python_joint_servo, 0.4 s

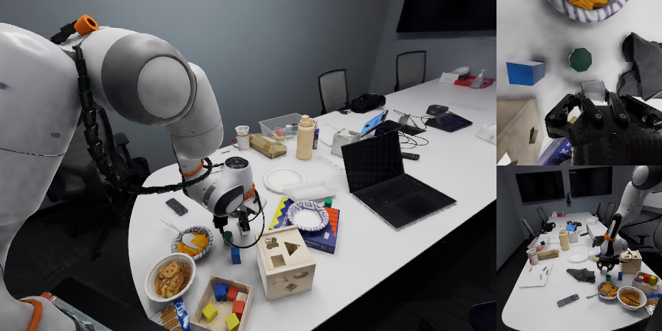R joints -23 43 9 -127 0 175 37, 529 -108 23, 12 9 -99, 81 56 15, 45. Camera 33 -380 683, 76 35 -55, 38 -92 -7
arm.servo_j([-0.409, 0.754, 0.159, -2.209, 0.008, 3.059, 0.642])
arm.gripper.move(0.045)

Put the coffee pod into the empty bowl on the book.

arm.servo_j([-0.409, 0.745, 0.159, -2.214, 0.006, 3.051, 0.640])
arm.gripper.move(0.005)
